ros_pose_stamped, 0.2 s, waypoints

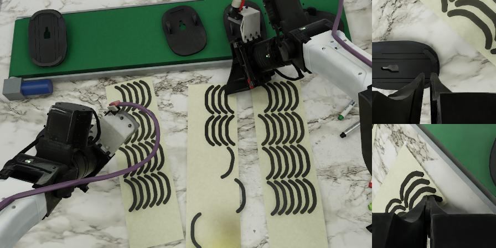R 433 3 18, 8 76 -64, 59 -55 -59, 0. L 253 282 48, 49 -1 -87, -60 -73 -33, 10. Camera 4 0 852, 38 10 -92, 4 -99 -9
right_pose: {position: {x: 0.4335, y: 0.0034, z: 0.0184}, orientation: {x: -0.866, y: -0.266, z: -0.167, w: 0.390}}
right_gripper: {position: 0.0000}
left_pose: {position: {x: 0.2534, y: 0.2821, z: 0.0482}, orientation: {x: -0.900, y: 0.356, z: -0.235, w: 0.089}}
left_gripper: {position: 0.0100}

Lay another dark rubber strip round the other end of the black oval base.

right_pose: {position: {x: 0.4321, y: 0.0016, z: 0.0116}, orientation: {x: -0.873, y: -0.262, z: -0.162, w: 0.378}}
left_pose: {position: {x: 0.2494, y: 0.2665, z: 0.0888}, orientation: {x: -0.885, y: 0.408, z: -0.204, w: 0.095}}
left_gripper: {position: 0.0099}
